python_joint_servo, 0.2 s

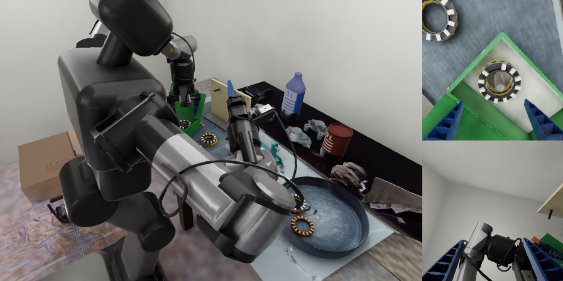R joints -29 -82 52 -126 -49 -38 0, 344 -50 272, 41 87 29, 30 17 -94, 75. L joints -97 79 -87 -126 -78 -70 -46, 288 188 82, -3 -8 -100, -94 35 0, 74. Camera -111 -650 659, 42 67 -62, 84 -54 0
right.servo_j([-0.515, -1.423, 0.916, -2.205, -0.864, -0.655, 0.003])
right.gripper.move(0.075)
left.servo_j([-1.701, 1.380, -1.523, -2.205, -1.370, -1.215, -0.804])
left.gripper.move(0.074)

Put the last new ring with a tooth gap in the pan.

right.gripper.move(0.076)
left.servo_j([-1.678, 1.437, -1.535, -2.231, -1.383, -1.199, -0.771])
